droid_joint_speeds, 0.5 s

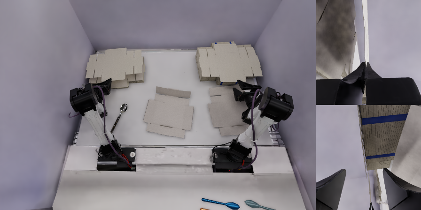R joints -30 111 22 81 -35 88, 385 -382 100, 99 9 -12, -12 3 -99, 65. L joints 25 122 34 84 29 -90, 439 390 89, 100 -6 -7, 7 3 100, 2. Camera -195 47 964, 46 4 -88, 1 -100 -4

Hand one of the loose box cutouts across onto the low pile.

[0.01, -0.02, -0.01, -0.02, 0.03, -0.01, 0.24, 0.00, 0.00, 0.01, 0.00, 0.01, 0.00, 1.00]
